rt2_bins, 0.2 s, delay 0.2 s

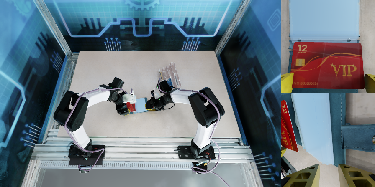R 258 -40 26, -8 67 -74, 6 -73 -68, 23. L 277 92 33, 5 -44 -89, -99 -15 2, 84. Camera -159 -6 953, 50 1 -87, 1 -100 -1

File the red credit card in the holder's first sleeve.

0 128 128 127 128 128 128 196 128 124 127 128 129 128 55
